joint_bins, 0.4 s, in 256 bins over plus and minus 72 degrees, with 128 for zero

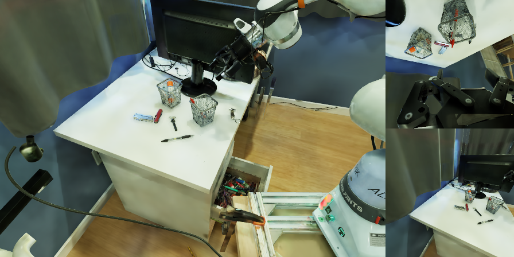R joints -48 50 72 -125 2 149 -88, 499 344 244, -15 73 -66, -98 -20 0, 88. Camera -293 417 712, 72 1 -69, 0 -100 -1

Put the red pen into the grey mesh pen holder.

done
